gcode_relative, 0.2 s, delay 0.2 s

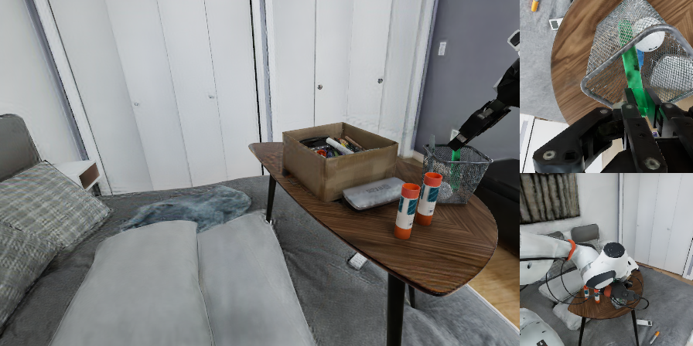R 424 -81 128, 47 20 -86, -33 94 3, 16. Camera 34 463 335, 87 -25 -42, -31 -95 -6

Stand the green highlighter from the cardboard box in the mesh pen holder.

G91 G1 X0.0 Y0.0 Z0.0 A0.0 B0.0 C0.0 S0.0
